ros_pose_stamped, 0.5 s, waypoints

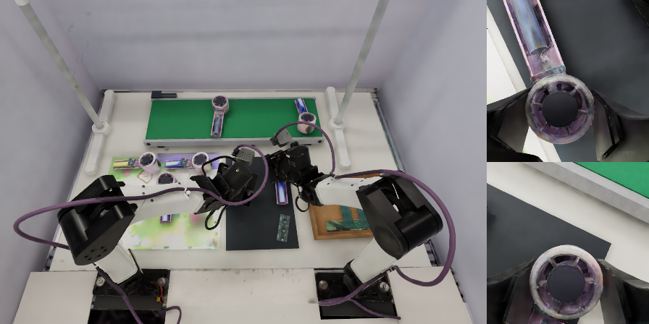R 372 -110 43, 77 35 -53, 46 -88 8, 59. L 269 18 48, 62 -28 -74, -35 -94 7, 59. Camera -113 9 851, 52 0 -86, 2 -100 2
right_pose: {position: {x: 0.3717, y: -0.1097, z: 0.0430}, orientation: {x: -0.845, y: -0.229, z: -0.477, w: 0.080}}
right_gripper: {position: 0.0588}
left_pose: {position: {x: 0.2687, y: 0.0181, z: 0.0475}, orientation: {x: 0.919, y: -0.152, z: 0.351, w: 0.094}}
left_gripper: {position: 0.0587}

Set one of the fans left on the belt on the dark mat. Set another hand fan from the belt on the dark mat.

right_pose: {position: {x: 0.3721, y: -0.1095, z: 0.0437}, orientation: {x: -0.845, y: -0.227, z: -0.478, w: 0.081}}
right_gripper: {position: 0.0183}
left_pose: {position: {x: 0.2720, y: 0.0172, z: 0.0479}, orientation: {x: 0.918, y: -0.148, z: 0.357, w: 0.089}}
left_gripper: {position: 0.0183}
